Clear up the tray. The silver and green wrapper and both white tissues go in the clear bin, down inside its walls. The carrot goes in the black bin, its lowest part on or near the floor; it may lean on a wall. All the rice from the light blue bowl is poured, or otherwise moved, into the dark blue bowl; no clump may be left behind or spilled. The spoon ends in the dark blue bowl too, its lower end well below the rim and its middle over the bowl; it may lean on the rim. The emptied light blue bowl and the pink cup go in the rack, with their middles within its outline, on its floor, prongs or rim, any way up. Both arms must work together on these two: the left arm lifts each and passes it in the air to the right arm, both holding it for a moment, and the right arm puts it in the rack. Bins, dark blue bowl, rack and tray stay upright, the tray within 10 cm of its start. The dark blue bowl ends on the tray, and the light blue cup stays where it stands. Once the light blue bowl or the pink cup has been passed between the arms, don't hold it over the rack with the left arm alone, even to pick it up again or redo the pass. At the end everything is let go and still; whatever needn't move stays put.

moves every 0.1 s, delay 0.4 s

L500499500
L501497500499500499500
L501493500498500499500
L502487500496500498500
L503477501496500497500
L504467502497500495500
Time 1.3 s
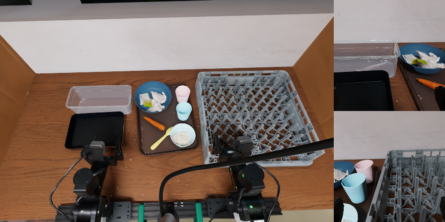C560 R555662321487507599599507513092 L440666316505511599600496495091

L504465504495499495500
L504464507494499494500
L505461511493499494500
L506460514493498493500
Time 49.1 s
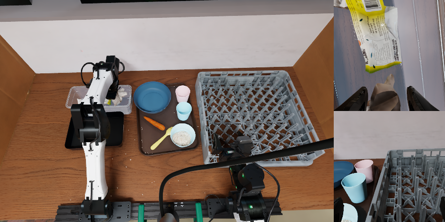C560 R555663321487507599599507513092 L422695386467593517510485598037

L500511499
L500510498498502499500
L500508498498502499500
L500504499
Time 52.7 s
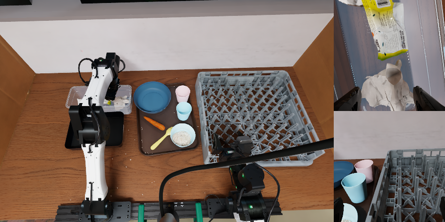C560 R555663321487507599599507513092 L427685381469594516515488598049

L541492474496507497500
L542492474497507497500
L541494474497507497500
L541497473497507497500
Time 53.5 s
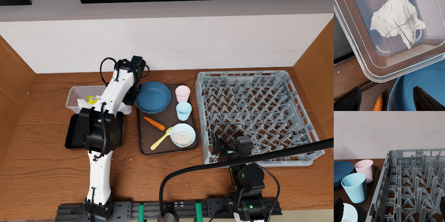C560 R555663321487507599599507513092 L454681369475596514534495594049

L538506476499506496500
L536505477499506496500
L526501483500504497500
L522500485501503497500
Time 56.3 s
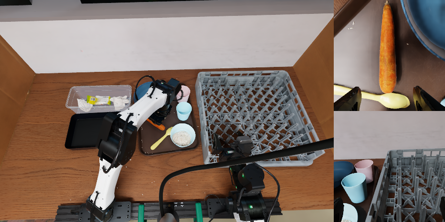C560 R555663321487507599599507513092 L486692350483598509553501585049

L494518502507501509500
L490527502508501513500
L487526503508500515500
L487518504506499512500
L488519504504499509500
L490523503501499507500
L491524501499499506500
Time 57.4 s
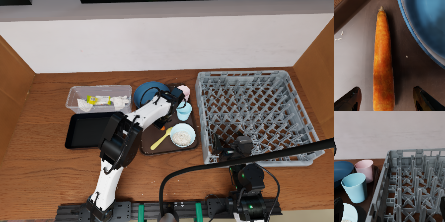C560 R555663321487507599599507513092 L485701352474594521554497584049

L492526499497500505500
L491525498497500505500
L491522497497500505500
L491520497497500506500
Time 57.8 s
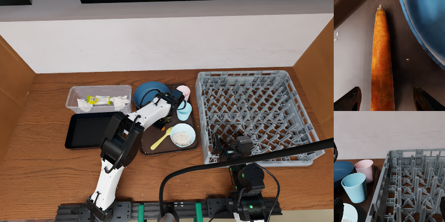C560 R555663321487507599599507513092 L485704352474594521554496584049

L491518498497500506500
L492518498497500505500
L492517498497500505500
L492517498497500505500
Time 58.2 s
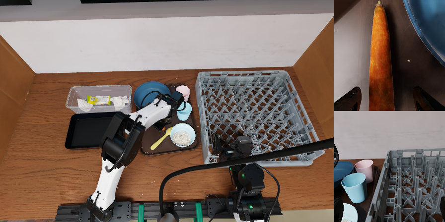C560 R555663321487507599599507513092 L485706352474594521554496584049

L493514499498500504500
L495507500499500503500
L497502501
hold
hold
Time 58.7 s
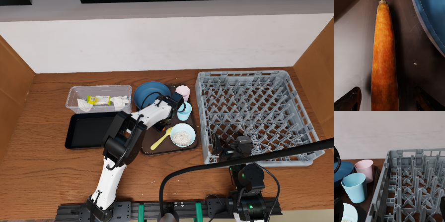C560 R555663321487507599599507513092 L484709351471594519554499584049

hold
hold
L501501500499500500493
L501501500499500500493
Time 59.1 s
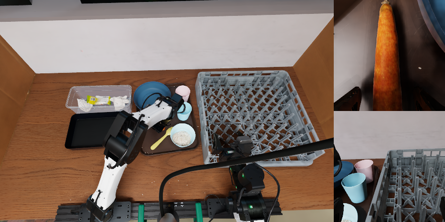C560 R555663321487507599599507513092 L483710351469593519554500584049

L502500501500500499486
L501500500500500499486
L501501499499500499486
L501501499499500500486
L501500499499500499486
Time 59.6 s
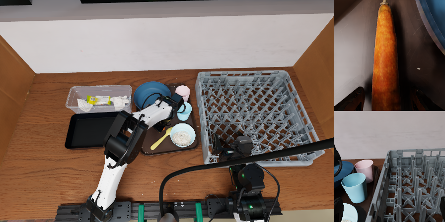C560 R555663321487507599599507513092 L483710352469593520554500584041

L501500499499500499486
L501501499499500499493
L501500499499500499493
L501500499499500499493
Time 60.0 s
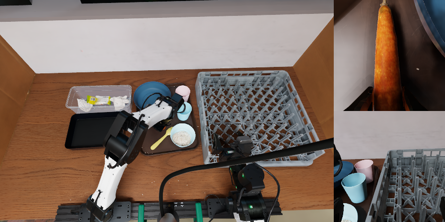C560 R555663321487507599599507513092 L483710352469593520554500584025

hold
hold
hold
L495485499
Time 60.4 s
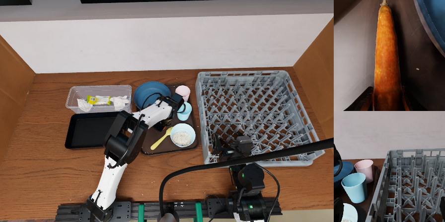C560 R555663321487507599599507513092 L483710352469593520554500584025

L490470499
L478455499
L469440503505500498490
L460432505508500498490
L453436502508501499490
L451453498506502500490
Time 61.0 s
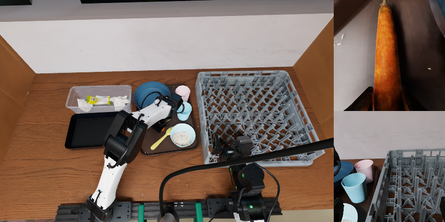C560 R555663321487507599599507513092 L481709349468594514554506584025

L452466495504502501490
L457473495504502502490
L458478495504502501490
L457480497505503501490
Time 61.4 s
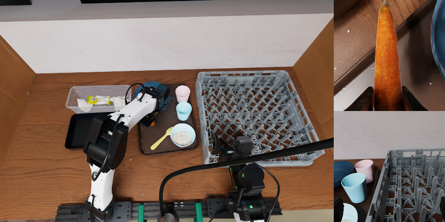C560 R555663321487507599599507513092 L469693349471594516552502585025

L457481497505502501490
L457484497505503501490
L457487496505503501490
L458488496505503502490
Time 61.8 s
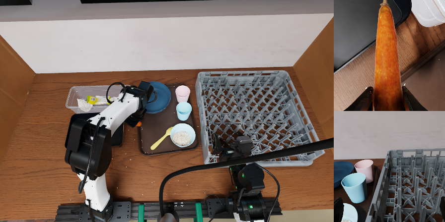C560 R555663321487507599599507513092 L454689346470595514552504585025

L459494495505503502490
L460499496505503502490
L462502494504502502490
L468510495503502502490
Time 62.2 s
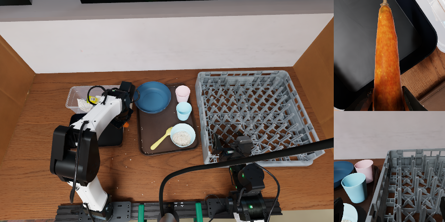C560 R555663321487507599599507513092 L440689344471595514552503585025

L475516497504503502490
L479519497504502502490
L485512495502502503490
L490513496501501503490
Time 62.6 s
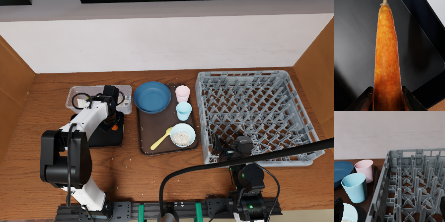C560 R555663321487507599599507513092 L427693343472595515552502585025

L492514498501501503490
L492516497
L492514496
L493510497
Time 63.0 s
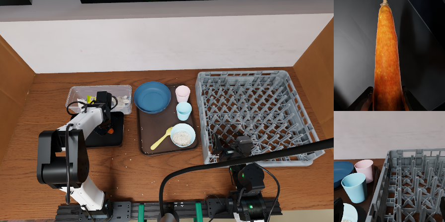C560 R555663321487507599599507513092 L422700342472594518554500584025

L493507497
L493506497
L493506498502499502490
L494506498
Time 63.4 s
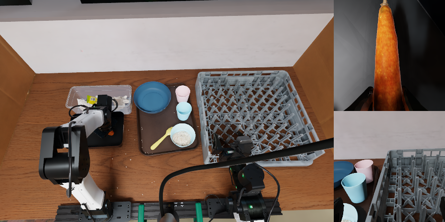C560 R555663321487507599599507513092 L421706342472594518555501584025

L494505498
L495502498
L495499498501499503490
L495498498501499503490
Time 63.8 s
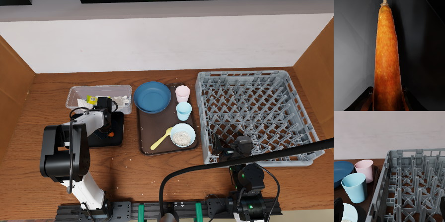C560 R555663321487507599599507513092 L420709342472594518555500584025

L495498498502499503490
L495498498502499503490
L495498498501499503490
L495498498
L495498498
L495498498
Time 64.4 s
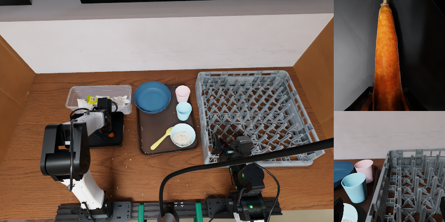C560 R555663321487507599599507513092 L420710342472594518555500584025

L496498498
L496498498
L497498498
L498498499
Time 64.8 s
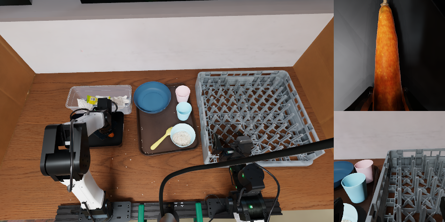C560 R555663321487507599599507513092 L420710342472594519555500584025

hold
hold
hold
hold
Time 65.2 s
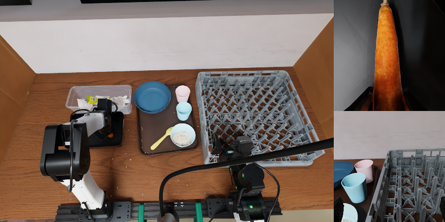C560 R555663321487507599599507513092 L419710341470594518554501584025

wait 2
L501498501
L502498501
L502498501
L501498502501500499522
L501498502501500499522
L502499502501500499514
L502500501
L502500501
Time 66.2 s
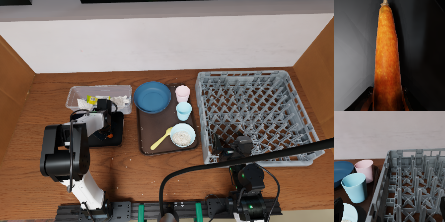C560 R555663321487507599599507513092 L418710341469593518554502584028

L502500501
L507486501501503499500
L512472501501505499500
L524458504504511498500
L537452510507518498500
L546451513508523497500
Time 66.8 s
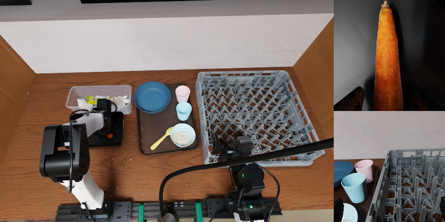C560 R555663321487507599599507513092 L418710341469593518554501584045

L548452513508524497500
L548459511507525497500
L549464510507526497500
L549472508506526498500
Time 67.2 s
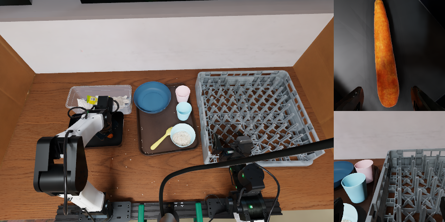C560 R555663321487507599599507513092 L426698338473594522562499578045

L548477508506526498500
L546484507506526497500
L544488507506526497500
L544492507507527497500
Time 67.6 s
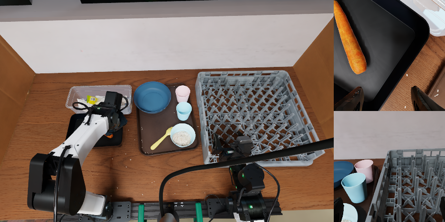C560 R555663321487507599599507513092 L440686340483592535580492560045

L543498503506528498500
L543503499504528498500
L544507497503528499500
L547508498504528498500
